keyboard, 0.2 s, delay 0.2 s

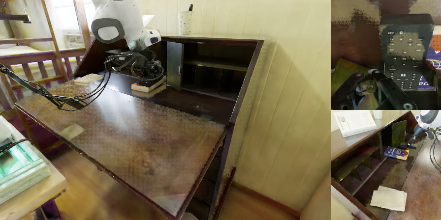R -66 221 762, 22 88 43, -87 -2 49, 58. Camera 294, 0 47 88, 100 0 0

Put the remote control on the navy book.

> a6 w26 q1 x40
